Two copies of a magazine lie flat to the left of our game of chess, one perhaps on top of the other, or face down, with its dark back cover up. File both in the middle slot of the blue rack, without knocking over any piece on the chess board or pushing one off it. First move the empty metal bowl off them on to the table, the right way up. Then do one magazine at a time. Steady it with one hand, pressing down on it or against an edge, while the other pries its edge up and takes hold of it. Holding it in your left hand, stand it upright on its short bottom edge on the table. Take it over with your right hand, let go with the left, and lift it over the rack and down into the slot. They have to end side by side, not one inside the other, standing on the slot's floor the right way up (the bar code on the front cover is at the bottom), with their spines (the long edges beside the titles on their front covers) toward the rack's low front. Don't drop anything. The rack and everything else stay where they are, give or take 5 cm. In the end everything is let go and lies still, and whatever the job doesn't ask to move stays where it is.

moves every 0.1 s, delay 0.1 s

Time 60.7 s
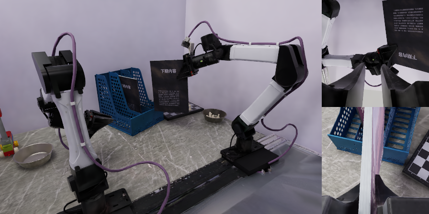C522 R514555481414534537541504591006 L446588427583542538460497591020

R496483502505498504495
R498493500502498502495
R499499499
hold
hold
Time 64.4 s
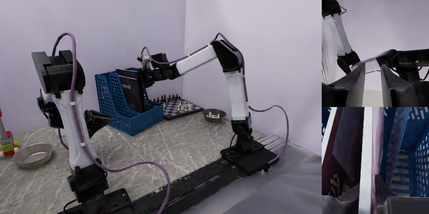C522 R463575503423527557558496581006 L446588427583542538460497591020

R503522495501502497495
R503522496501502497495
R503521496502502497495
R503520495502502497495
R503518495501502497495
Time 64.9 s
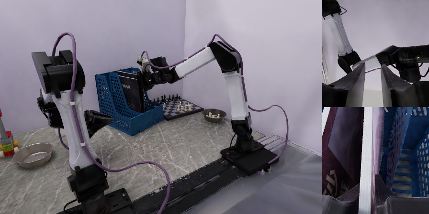C522 R462579503423527558559496581006 L446588427583542538460497591020

R503515495501502497495
R504512495501502497495
R504511495501502497495
R504511495501501497495
R504511495501501497495
R504510496501501497495
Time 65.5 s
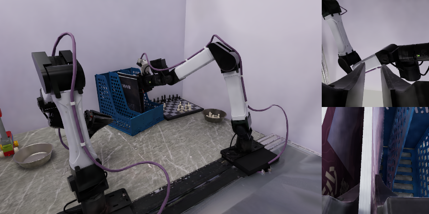C522 R462581503423527558559495581006 L446588427583542538460497591020

R503506498
R503505499
R503504499
R503504499
R503504500
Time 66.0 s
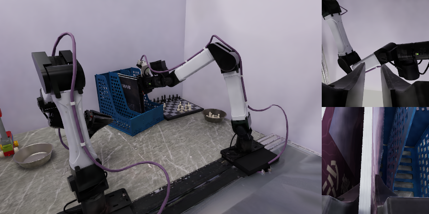C522 R463582502424526559560494580006 L446588427583542538460497591020

R503504500
R503504500
R503504500
R503504500
R503504500
R503504500
R503504500
R502504499
R502504499
R502504499
R502504499
R502504499
R501504499
R501504499499500499519
R501504499499500499519
R501503499499500499517
R497495500
